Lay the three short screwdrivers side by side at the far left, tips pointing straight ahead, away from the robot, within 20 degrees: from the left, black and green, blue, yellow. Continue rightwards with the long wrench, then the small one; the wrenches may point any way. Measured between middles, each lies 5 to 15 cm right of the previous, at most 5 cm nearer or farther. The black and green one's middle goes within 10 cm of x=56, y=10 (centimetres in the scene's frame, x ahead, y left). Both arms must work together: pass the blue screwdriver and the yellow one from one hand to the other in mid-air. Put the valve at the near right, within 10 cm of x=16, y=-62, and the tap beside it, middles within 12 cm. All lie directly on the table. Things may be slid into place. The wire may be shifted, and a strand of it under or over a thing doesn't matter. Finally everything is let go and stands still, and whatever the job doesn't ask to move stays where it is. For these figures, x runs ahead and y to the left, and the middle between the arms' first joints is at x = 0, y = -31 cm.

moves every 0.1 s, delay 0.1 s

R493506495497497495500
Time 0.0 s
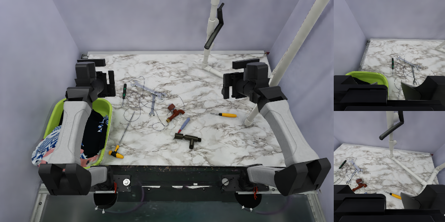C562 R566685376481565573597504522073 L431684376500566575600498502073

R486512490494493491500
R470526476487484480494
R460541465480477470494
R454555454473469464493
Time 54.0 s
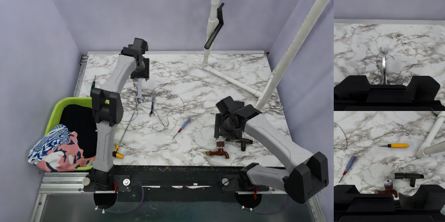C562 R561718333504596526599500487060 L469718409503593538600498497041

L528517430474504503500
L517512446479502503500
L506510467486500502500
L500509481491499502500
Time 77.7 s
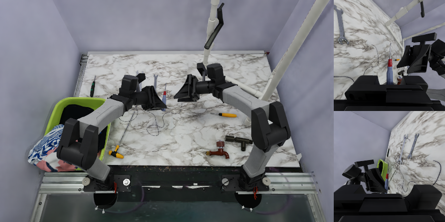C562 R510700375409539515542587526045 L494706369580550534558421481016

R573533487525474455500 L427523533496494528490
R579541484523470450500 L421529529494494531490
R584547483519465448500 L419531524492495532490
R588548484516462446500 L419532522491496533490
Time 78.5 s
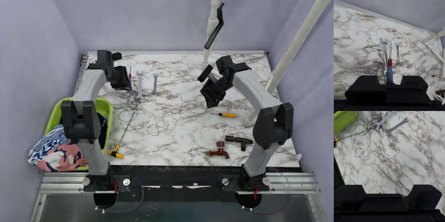C562 R554713375465593508543508590045 L445713400532583546594467494016

R569526496498463461500 L421526523492494531490
R555523494495471469500 L426528521491495529490
R536518493493482479500 L445539508487497522490
R523514493493490487500 L462550496482499515490
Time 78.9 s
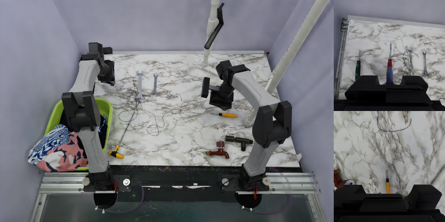C562 R570718376493600506513495599045 L423719412505589545600493501016

R515512493493495492500 L480554486481500508490
R511512491493498495500 L491553483483501503490
R509512490493499496500 L496539485488501501490
R507512490493500496500 L497526489493500501490
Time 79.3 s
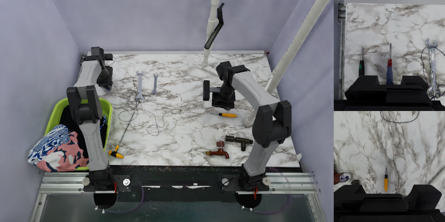C562 R572718377496600506509495599045 L419732411500594533600499502016

R506511491494501497500 L498517490495500501490
R504507494496501498500 L498515491495500501490
R502503497 L498513491495500500490
L499513491496500500490
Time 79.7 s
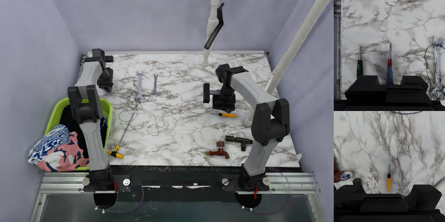C562 R573721374500600500508500600045 L418734410499595532600500502016

L499513491496500500490
L499513491496500500490
L499511492496500500522
L499507495497500500522
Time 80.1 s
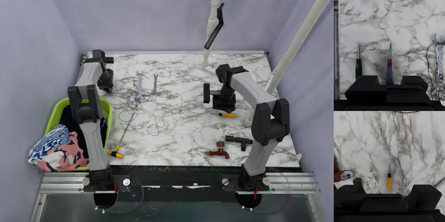C562 R574721374500600500508500600045 L418736409499595530600500502017

L499505497498500500521
L499503497
L500502497
L500501497
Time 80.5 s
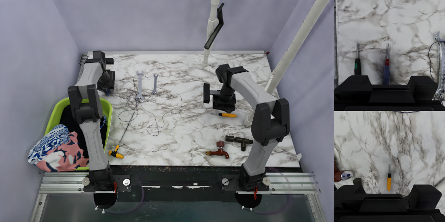C562 R574721374500600500508500600045 L418737408499596529600500502037

L500501498
hold
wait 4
R500506501 L500492501502500500500
R500513501 L500485502503500500500
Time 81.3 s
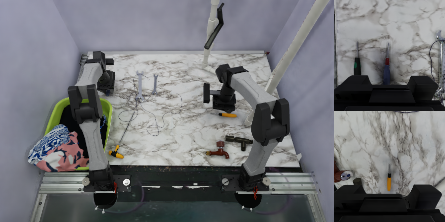C562 R574721374500600500509500600045 L418737408499596528600500502037

R502529500 L502468503508500500500
R503541501 L503451505512500500500
R503544504501501500500 L517440496513502494500
R500541508 L531434490515503488500
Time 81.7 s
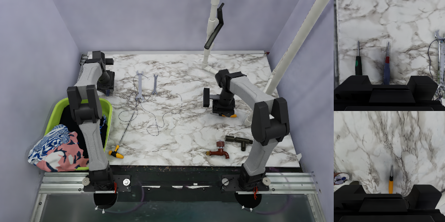C562 R575729372500600498510502600045 L418734407499595530600500502037

R498528511504500501500 L551442473511505480500
R498517511504500501500 L566453462507506473500
R498508510504500501500 L578462457505507468505
R498504507 L585464456504508465505
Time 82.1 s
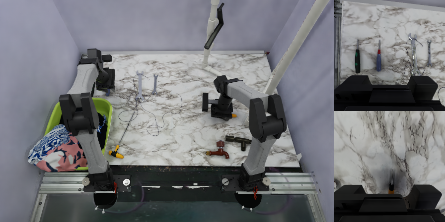C562 R575738373500600499510501599045 L431719395518592536598481497039

R499504503 L586462456505508464506
R500504501 L584458458506507463500
R500503500 L583456459507507463500
R500503500 L582455459507506463500
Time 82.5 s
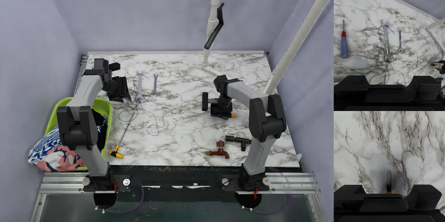C562 R575739374499600501510499599045 L452714380545583533589455492043

R500503499 L580455460507506464500
L577454460507506464500
R500501499499500500460 L562458471507505470505
R500501499499500500460 L547462481506503475505
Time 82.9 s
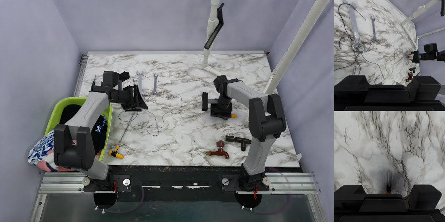C562 R575739374500600501510499599039 L474707364570565531571431487044

R500501499499500500468 L529469495506501483500
R500501498499500500485 L517476500505501488500
R500500498499500500485 L510480501504501492500
R500500498499500500485 L508483499504501494500
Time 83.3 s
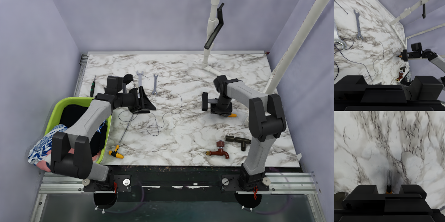C562 R575739375500600501510499599015 L482703362578554532560422485048

R500493499500500500490 L506485498503501495500
R500485500501500500490 L506486497503502496500
R499466502504500501490 L505488497503502497500
R498447505507501502490 L504492498502502498500
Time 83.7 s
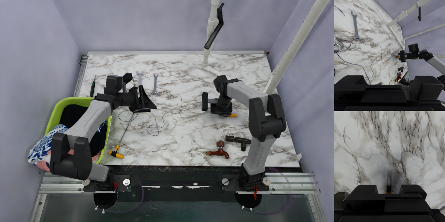C562 R575739373500600499510501599015 L483700362580551532558420483048

R482436509510508509490 L502495499
R466431511512515516490 L501498500
R442443506507526527490
R424457499500534536490
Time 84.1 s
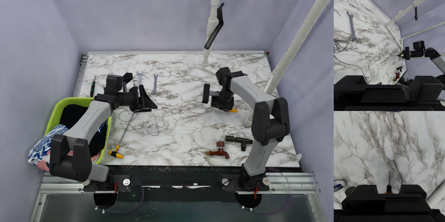C562 R571725377493600506520495598015 L483699361581549532556419482048

R409466493492538543490
R402468492487541547490
R399466497483541549490
R397464501481540550490
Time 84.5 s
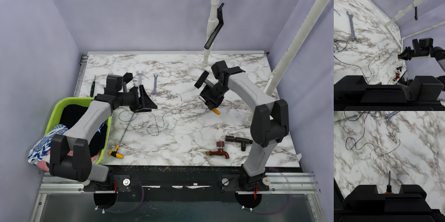C562 R544718374456589508556521580015 L484699361581549532556419482048

R396463502476537550490
R397464499472533551490
R400461500469528550490
R403458502468525550490
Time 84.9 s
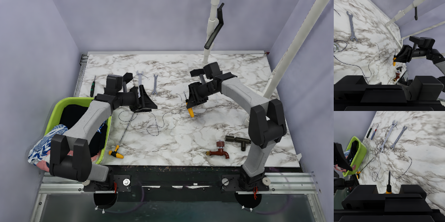C562 R519715372428569509563560549015 L484699361581549532556419482048

R421459506475518542490
R439461507481512534490
R463463509491507524490
R479467508498504516490
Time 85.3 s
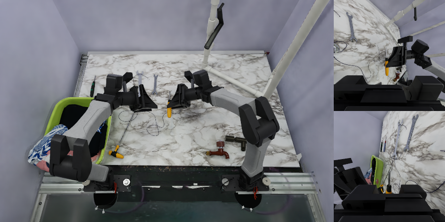C562 R496711372410541510543589514015 L484698361581549532556420481048

R490474504501501510490
R494481501502500506490
R496486500502499504490
R496488499503499504490
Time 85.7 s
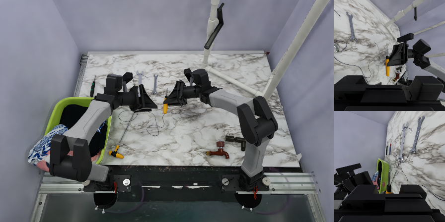C562 R494707374407536512537592511015 L484698361581549532556419481048

R498489499503499503490
R499491499503499502490
R499494498
R500495498
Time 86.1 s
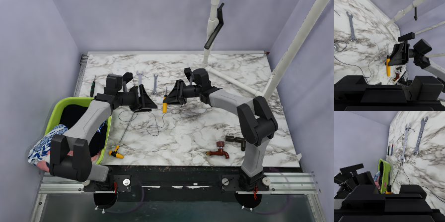C562 R494705374407534512535593513015 L484698361581549532556419481048

R500495499
R500496499
R500496499
R500496499
R500497499
hold
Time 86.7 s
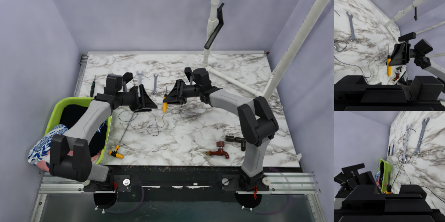C562 R494704374406533512535593514015 L484698361581549532556419481048

hold
hold
R500502500
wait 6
L504503502
L509505504
L519511509
